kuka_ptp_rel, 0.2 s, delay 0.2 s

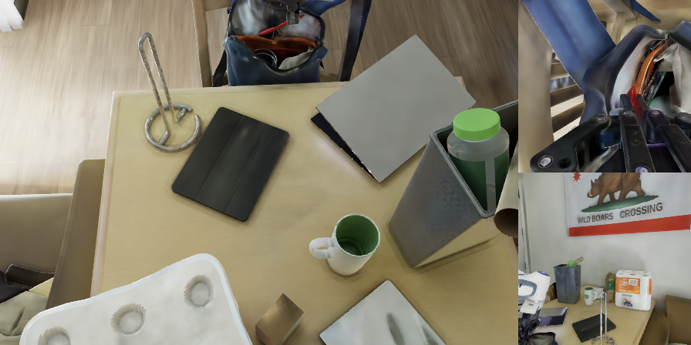R joints 27 9 -19 -144 18 136 74, 380 81 98, -29 14 -95, 95 13 -27, 9. Camera 1281 112 974, -45 -6 -89, -14 99 0

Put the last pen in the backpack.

PTP_REL {A1 -4.10, A2 4.95, A3 3.94, A4 1.15, A5 9.03, A6 2.69, A7 -9.15}
GRIP(0.1)
